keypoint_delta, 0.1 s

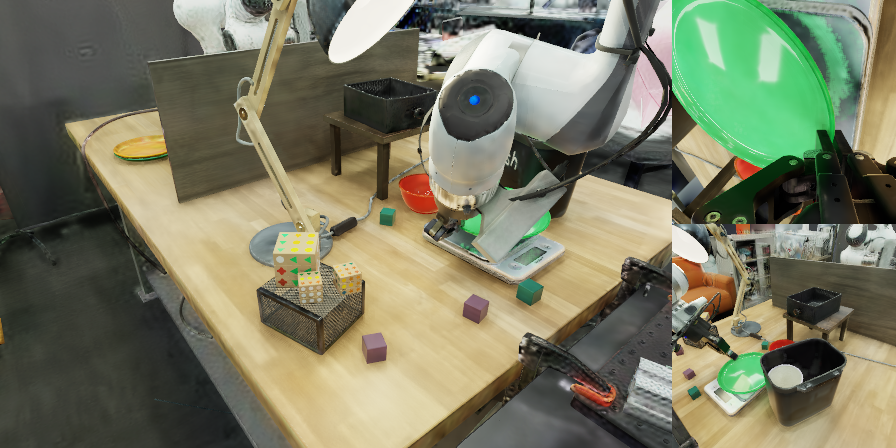R 191 370 647, 18 75 64, -73 54 -42, 5. Camera 433, -1 49 87, 100 2 0

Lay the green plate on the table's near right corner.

R494460486535497486540493496
